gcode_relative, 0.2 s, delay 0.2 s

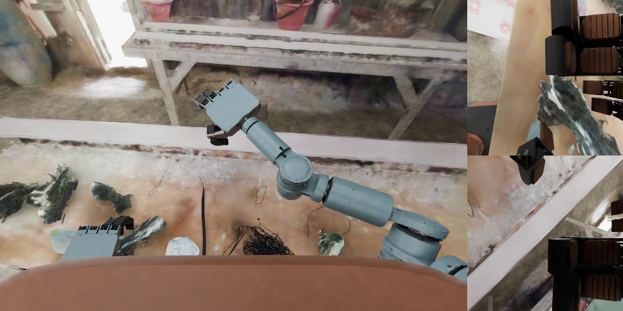R 531 33 247, 29 -12 -95, -94 -24 -26, 114, tips -77 -53 121, -111 -181 110, -86 -194 106, -14 -82 62, 6 -92 53. L 265 309 20, 0 0 -100, 91 41 0, 68, tips -75 70 111, -91 159 115, -60 153 113, -12 81 58, 8 92 52. Base. Head 0 50. Camera 59 -1 679, 64 0 -77, 0 -100 0

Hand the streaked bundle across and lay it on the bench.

T1 G91 G1 X0.0 Y0.0 Z0.0 A0.0 B0.0 C0.0 S116.3
T2 G91 G1 X0.1 Y0.6 Z23.2 A0.2 B0.0 C0.0 S17.3
